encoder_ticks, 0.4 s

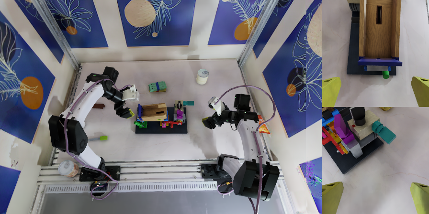R joints -12 59 43 -45 -38 -49, 253 -254 145, 49 53 -69, 74 -68 0, 84. L joints -14 94 84 -71 35 73, 288 133 183, -3 -58 -81, -100 -1 4, 90. Camera -169 -15 949, 51 1 -86, -2 -100 -2
1914,2721,2532,1536,1611,1489,84,1884,3114,2999,1238,2444,2879,90

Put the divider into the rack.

1914,2721,2532,1536,1611,1489,85,1886,3105,3002,1232,2458,2888,91
